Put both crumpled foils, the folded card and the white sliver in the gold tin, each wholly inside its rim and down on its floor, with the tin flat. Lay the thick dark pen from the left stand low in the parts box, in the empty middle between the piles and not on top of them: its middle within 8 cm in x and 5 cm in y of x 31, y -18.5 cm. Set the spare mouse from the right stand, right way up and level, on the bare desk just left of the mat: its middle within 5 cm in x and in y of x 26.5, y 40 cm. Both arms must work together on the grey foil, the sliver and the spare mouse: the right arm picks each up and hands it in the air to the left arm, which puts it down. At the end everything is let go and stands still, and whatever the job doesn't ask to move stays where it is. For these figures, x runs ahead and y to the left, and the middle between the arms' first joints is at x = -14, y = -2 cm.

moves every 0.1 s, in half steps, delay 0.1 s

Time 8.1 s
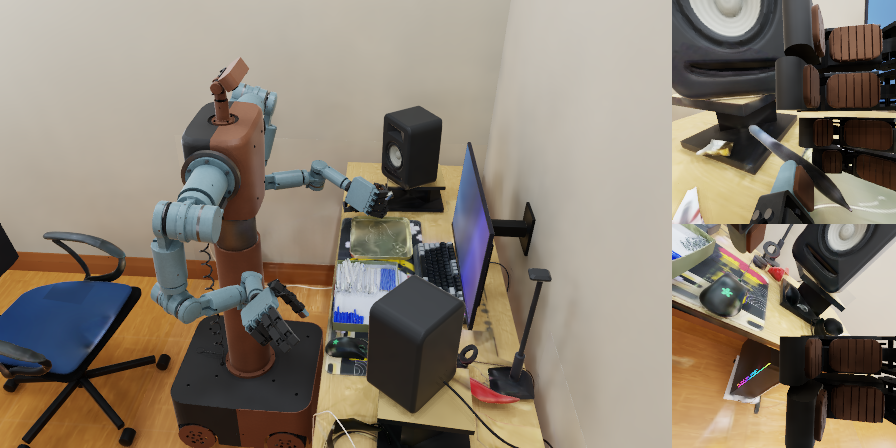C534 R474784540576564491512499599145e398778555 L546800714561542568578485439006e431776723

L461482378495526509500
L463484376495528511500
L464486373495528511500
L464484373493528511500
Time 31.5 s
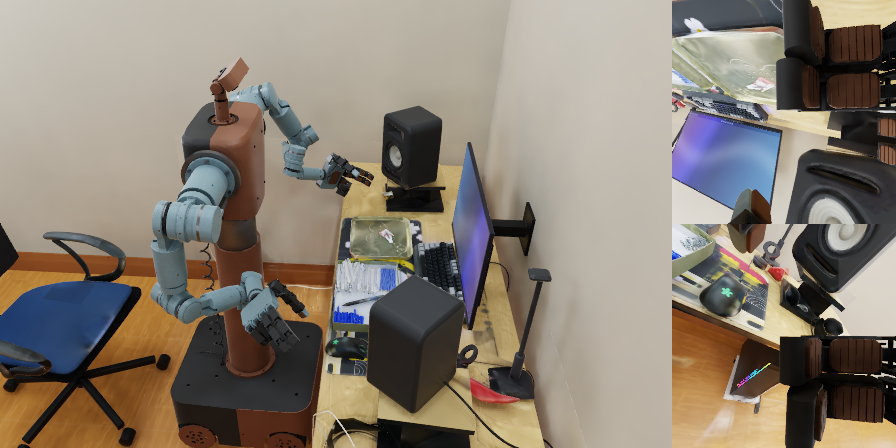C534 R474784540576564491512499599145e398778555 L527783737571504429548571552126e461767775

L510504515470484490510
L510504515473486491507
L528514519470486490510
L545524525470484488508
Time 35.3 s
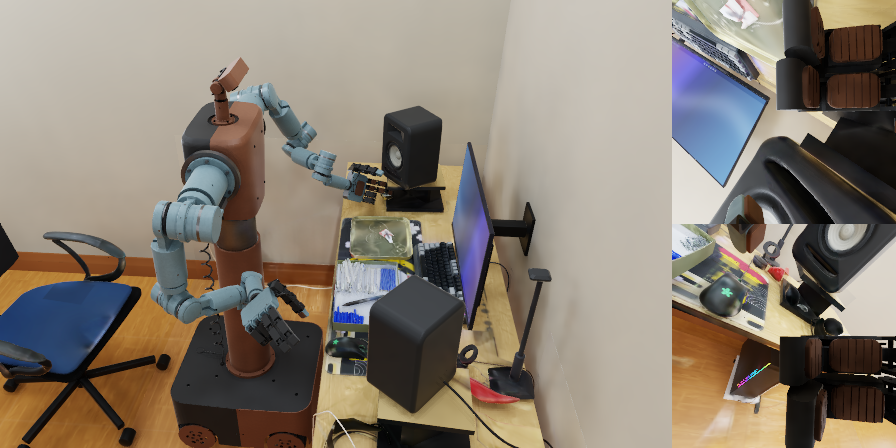C534 R474784540576564491512499599145e398778555 L550791742577476441550580533141e462767775

L458512503515530524500
L462516503517530524500
L460516505515528520500
L460512505510528515500
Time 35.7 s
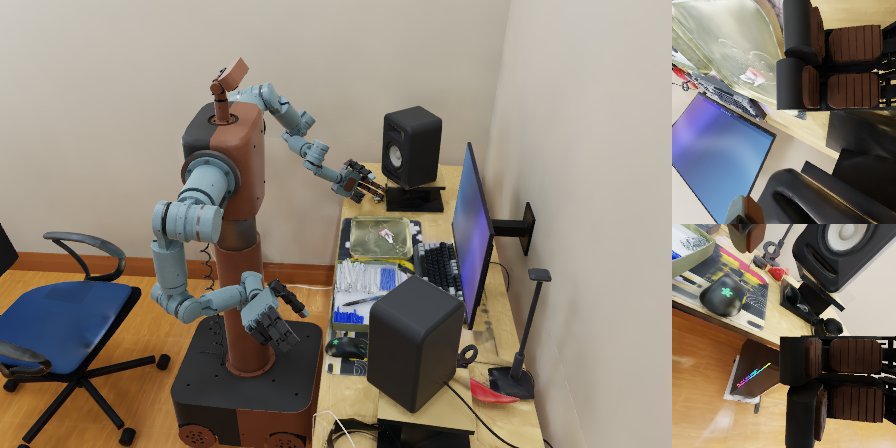C534 R474784540576564491512499599145e398778555 L541795742565498424542585533142e461760788

L458508505507520509500
L454502506504510503500
L452502502504506501500
L454504502504506501500
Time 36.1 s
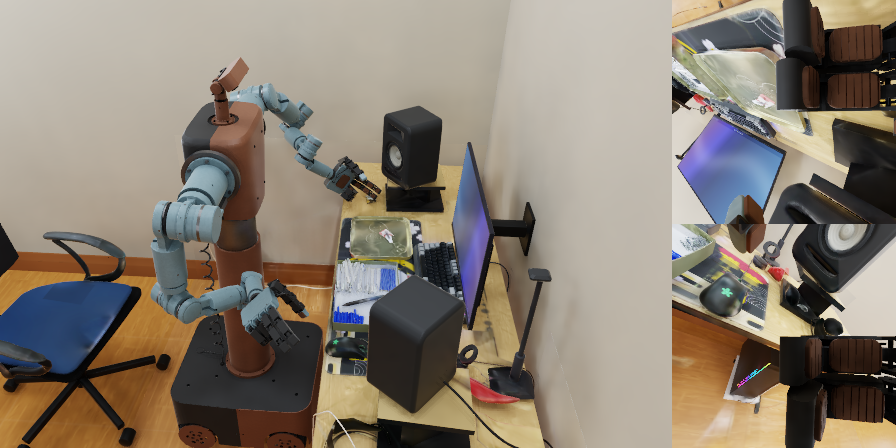C534 R474784540576564491512499599145e398778555 L532795743554504416542585531142e459755796

L454502502502506502500e494484517
L452502502502506502500e496482517
L454502500504508500500
L454502502502508500500
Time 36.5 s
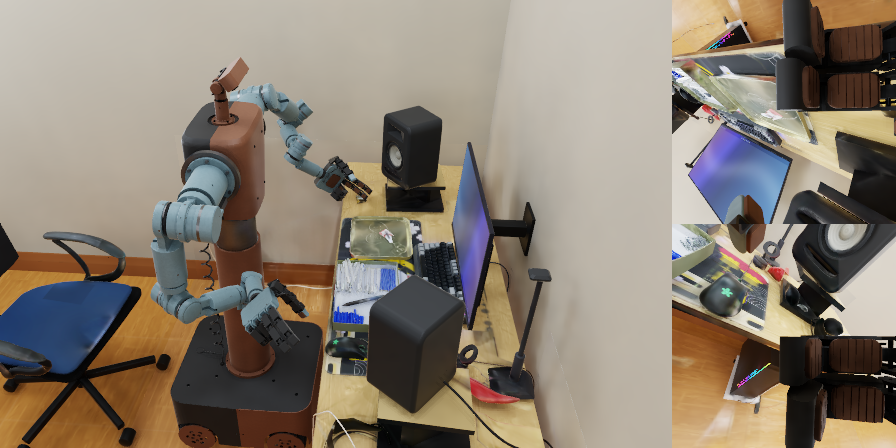C534 R474784540576564491512499599145e398778555 L522796743551506414543585531142e456753799

L458502501502506502500
L466502500
L482502498e508492501
L494502501e512490503
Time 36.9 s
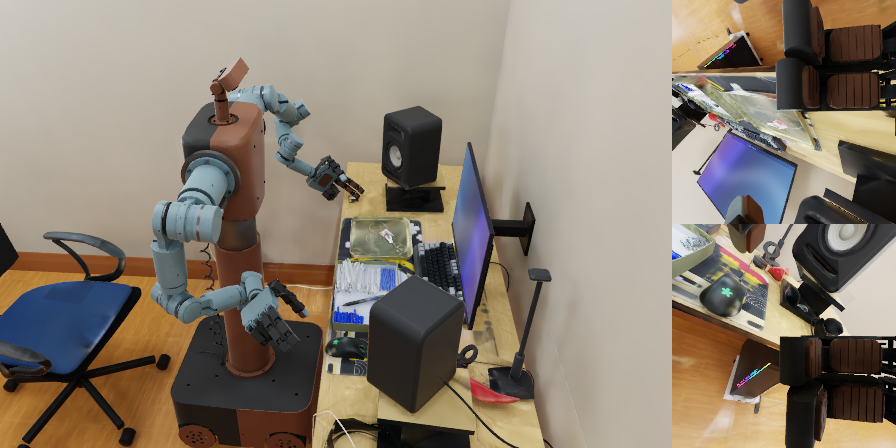C534 R474784540576564491512499599145e398778555 L515796744548507413543585531142e453752801

hold
hold
hold
L488500499
L478502501
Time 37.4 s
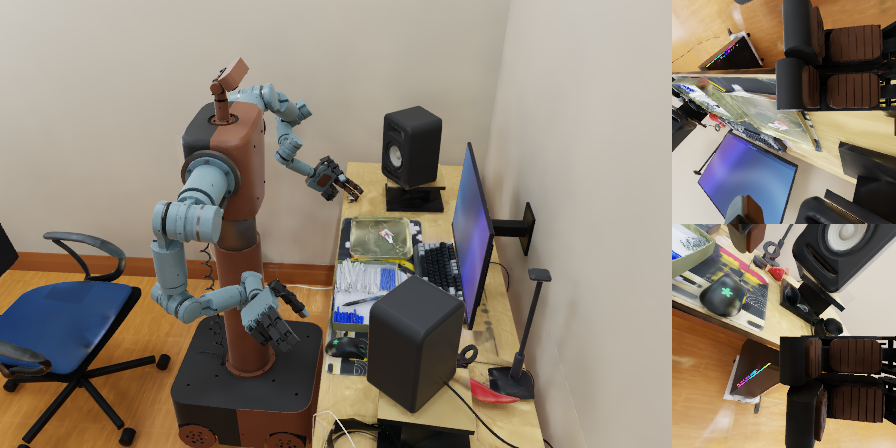C534 R474784540576564491512499599145e398778555 L514796743548508413543585531142e455751801

L474504501
L474504499e504496501
L486494500e516490500
L502484498
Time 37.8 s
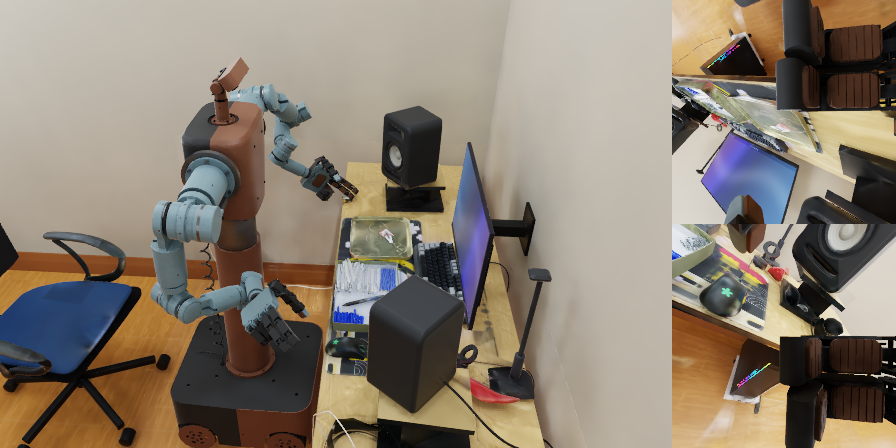C534 R474784540576564491512499599145e398778555 L509796744548507413543585531142e455751801

L500466500500502502500
L494448501
L452468506498500518471
L411494511496500537471
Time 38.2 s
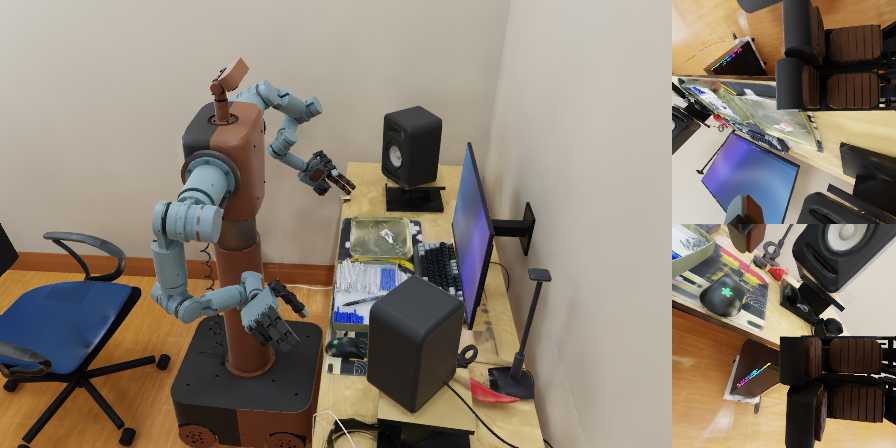C534 R474784540576564491512499599145e398778555 L504791745549510413537588530132e467743799

L442526519497504543471
L477554529497506545478
L508572549494494547470e451384595
L527586555494492549478e436402584
